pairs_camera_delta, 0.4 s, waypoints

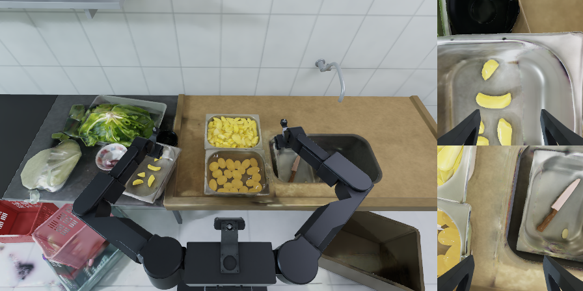R 326 2 1188, -6 32 94, 99 -12 11, 64. L -318 35 1183, 10 24 97, 95 27 -17, 58. Camera 1352, 1 -56 -83

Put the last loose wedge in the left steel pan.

R: position x=+1 y=+0 z=+0 grip=+1 | L: position x=+2 y=-4 z=-5 rotation rx=+0.3 ry=+0.9 rz=+0.4
